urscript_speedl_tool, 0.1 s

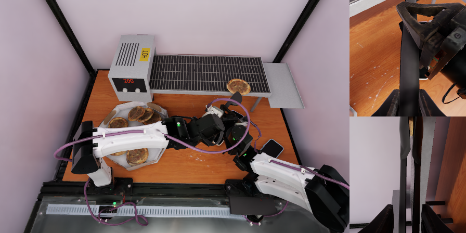R 192 646 430, -11 4 99, -3 100 -4, 25. L 123 625 334, 45 68 58, 78 1 -62, 17. Camera 851, -1 85 52, 100 2 0

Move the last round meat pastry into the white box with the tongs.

speedl(in_tool([0.000, 0.000, 0.000, 0.00, 0.00, 0.00]), a=5) # right
rq_move(214) # right
speedl(in_tool([0.004, 0.002, 0.000, -0.02, 0.02, -0.01]), a=5) # left
rq_move(220) # left
